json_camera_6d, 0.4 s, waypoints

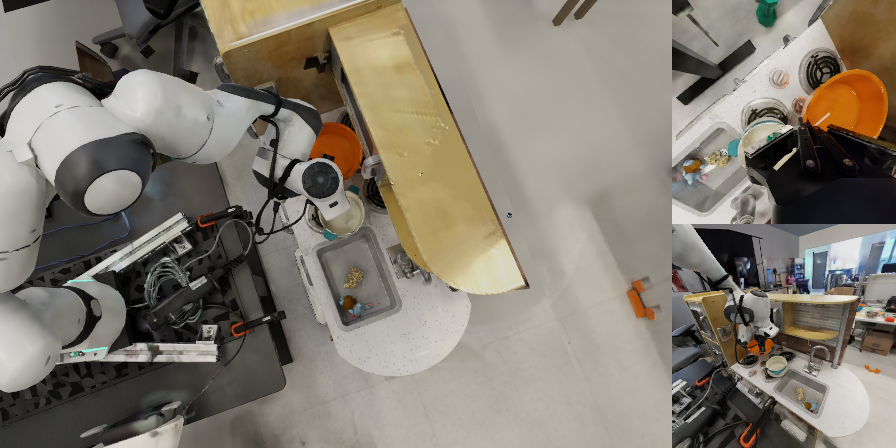R -37 -111 1203, -3 -9 100, 30 -95 -8, 3. Camera 1370, 0 -17 -99
{"arm": {"position": [-0.037, -0.111, 1.203], "rotation": [-0.953, -0.299, -0.052, 0.302, -0.950, -0.080], "gripper": 0.003}}

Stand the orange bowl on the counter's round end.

{"arm": {"position": [-0.010, 0.045, 1.167], "rotation": [-0.953, -0.293, -0.083, 0.299, -0.951, -0.079], "gripper": 0.000}}
